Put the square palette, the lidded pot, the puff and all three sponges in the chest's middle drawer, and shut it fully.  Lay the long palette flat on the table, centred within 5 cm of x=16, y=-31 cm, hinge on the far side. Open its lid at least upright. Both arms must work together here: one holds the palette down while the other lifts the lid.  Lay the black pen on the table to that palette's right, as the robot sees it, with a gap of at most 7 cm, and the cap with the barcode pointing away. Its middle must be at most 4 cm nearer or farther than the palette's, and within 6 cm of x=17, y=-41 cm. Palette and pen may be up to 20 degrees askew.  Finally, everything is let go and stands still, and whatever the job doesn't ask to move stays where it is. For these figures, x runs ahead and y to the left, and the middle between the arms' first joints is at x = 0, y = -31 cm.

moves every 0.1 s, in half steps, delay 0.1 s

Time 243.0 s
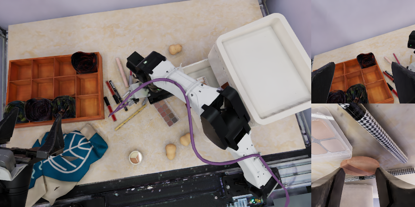C576 R515695312518598503469503595046 L432616277517486598598515486089

R497498504
R497500504
R492480503505498505490
R486462500509498507490
R467438493512494512490
R449412489518488519490
R445374492525488526490
R444340496532490533490
R456322500534492535490
R469322506534496535490
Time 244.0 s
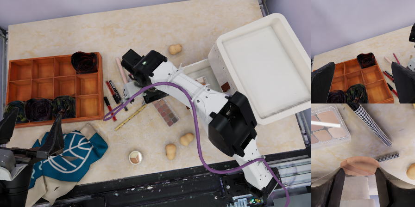C576 R508679312507599514466489593046 L432616277517486598598515486089

R484330502530498532490
R488332496528498532490
R523334465518498527490
R555332435507498523490
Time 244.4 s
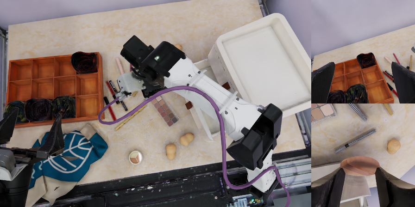C576 R507659314494597525468474591046 L432616277517486598598515486089

R595364410497500520490
R624410394488500514490
R642476396483500508490
R637516412483500506490
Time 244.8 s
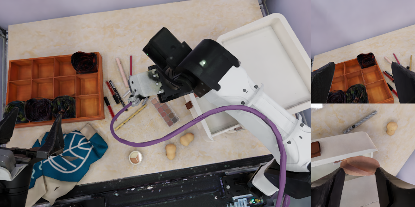C576 R523641301485596523472473592046 L432616277517486598598515486089

R619542426483496506490
R601550439487494508490
R558558464485494504490
R523566479484492498490
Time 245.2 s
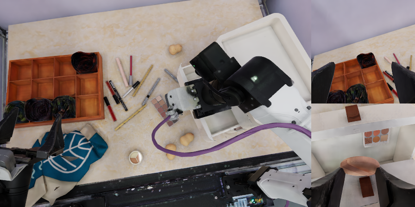C576 R543649290487598512475485596046 L432616277517486598598515486089

R495574493481490491490
R491588495476492487490
R495596493472494484490
R499594490472494482490
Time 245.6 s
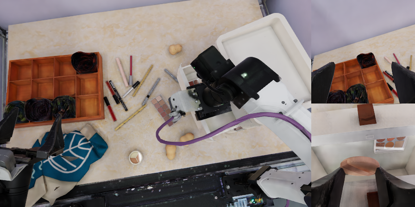C576 R543659290493600501473497596046 L432616277517486598598515486089

R502564488481496489490
R502538488489496494490
R504516488494496499520
R504508488496496499520
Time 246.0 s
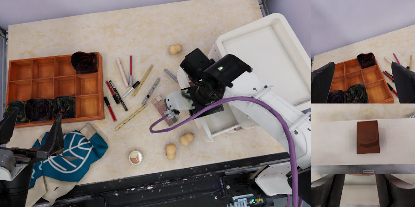C576 R542666290497600494473505596047 L432616277517486598598515486089

R504508488498496500518
R504508488
R504508488
R501504492
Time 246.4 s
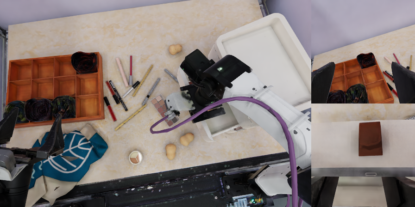C576 R543668289498600493472506596065 L432616277517486598598515486089

R498498498
R498494500
R498494500
R498494498
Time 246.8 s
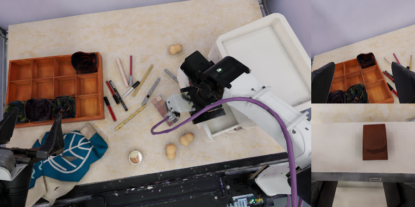C576 R543668289498600493471506596065 L432616277517486598598515486089

R498494498
R498496498
hold
hold
hold
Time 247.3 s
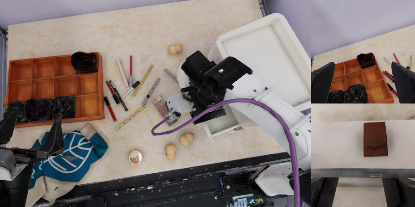C576 R543667289497600493471506596065 L432616277517486598598515486089

hold
R500460502511500510500
R500420502526500520500
R497382504537500527500
R494362501544500532500
R455390478533486525500
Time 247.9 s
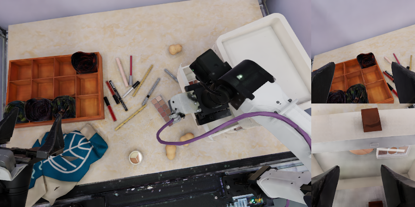C576 R543653289486598510472487595065 L432616277517486598598515486089

R412420453524472515500
R368456431514458504500
R354480419506454497500
R357504422505458493506
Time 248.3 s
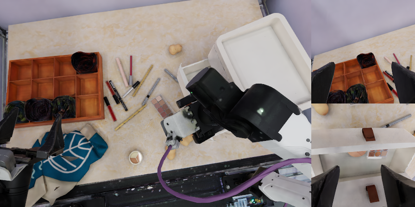C576 R527644276475596513452476584065 L432616277517486598598515486089

R357528428506458489506
R360556430506458489505
R355566436507458491500
R355578441508458497500
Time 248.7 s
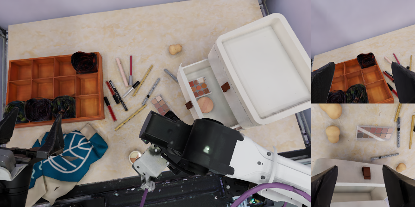C576 R508652261481598505429483568071 L432616277517486598598515486089

R352586445510456499500
R354594445510454501500
R354598445510452501500
R380598463506462497500
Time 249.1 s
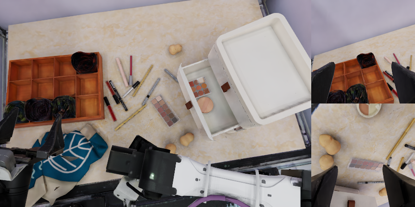C576 R490668249486599501414487550071 L432616277517486598598515486089

R408600481505472493500
R441566500505486495500
R461534507504492499500
R470504510503496505500
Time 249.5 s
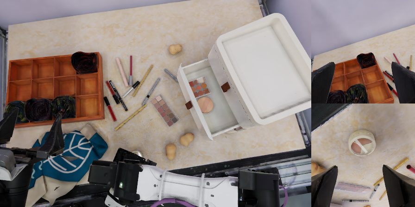C576 R482681245492600499408493540071 L432616277517486598598515486089

R472492510505498507500
R477496509503498506500
R479496509503500505500
R481498509
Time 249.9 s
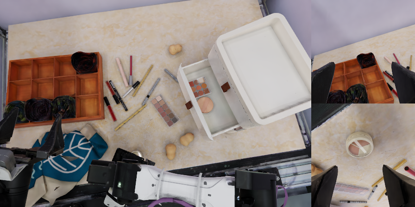C576 R481680245490599500408491539071 L432616277517486598598515486089

R487502506
R497510504
R504510503
R504506503
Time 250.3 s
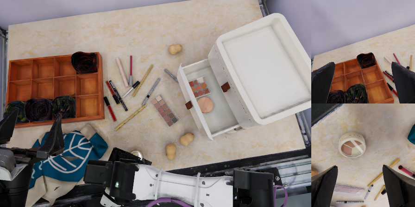C576 R478680246488599501408489539071 L432616277517486598598515486089

R504502501
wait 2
R504526499499500492500
R506552497498500484500
R508566497497500481500
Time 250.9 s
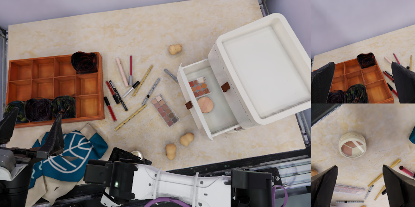C576 R479682246491600501408491539071 L432616277517486598598515486089

R512566498497500481500
R512544498498500486500
R508528497499500492500
R506518497499500494500
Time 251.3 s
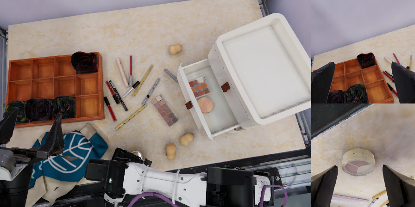C576 R480692246500600500408500538071 L432616277517486598598515486089

R504512501
R502508500
R502504500
hold
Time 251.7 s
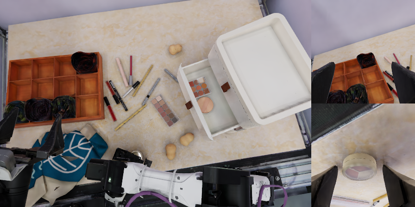C576 R481694246501600500408501538071 L432616277517486598598515486089

hold
hold
R502502498
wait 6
R502500498500500498460
R502500498500500498460
R502500498500500498469
R502500500500500498482
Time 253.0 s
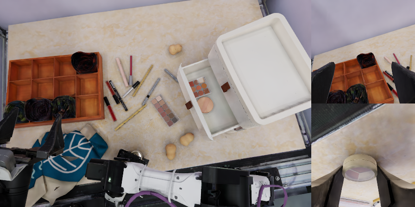C576 R481694246501600499408501538049 L432616277517486598598515486089

R502500500500500498482
R502500500500500498482
hold
hold
